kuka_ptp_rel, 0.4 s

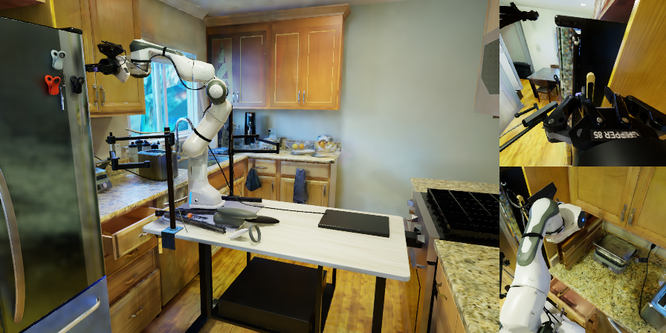R joints 16 -37 13 -122 84 115 95, 297 428 707, 1 98 -18, 100 1 8, 46. Camera -934 1558 578, 36 -91 -20, -93 -37 0

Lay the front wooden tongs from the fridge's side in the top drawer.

PTP_REL {A1 -0.09, A2 3.46, A3 5.75, A4 2.50, A5 2.20, A6 5.44, A7 -0.47}
GRIP(45.9)
